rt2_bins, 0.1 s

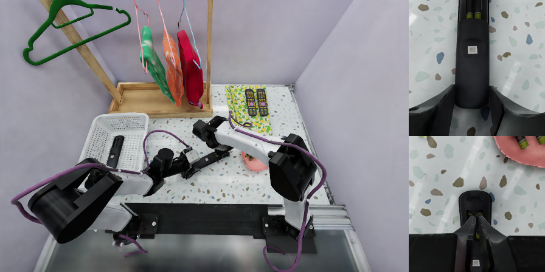R 305 -68 53, 28 -48 -83, -89 -45 -4, 4. L 242 65 21, 41 -80 -45, -88 -47 4, 46. Camera 29 26 703, 47 0 -88, 1 -100 0

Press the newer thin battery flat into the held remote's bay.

0 127 127 125 126 130 129 246 128 128 128 128 128 128 254
